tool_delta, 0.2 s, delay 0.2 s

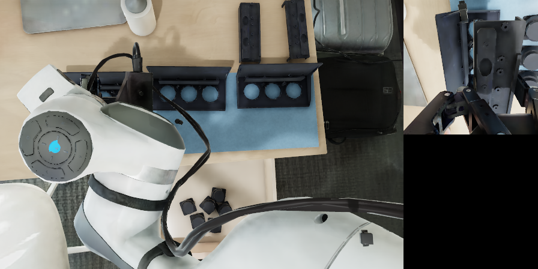R -180 654 96, -15 96 25, -2 25 -97, 49. Camera 793, 4 100 7, 100 -4 0

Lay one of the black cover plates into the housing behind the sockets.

R484497520502496496460
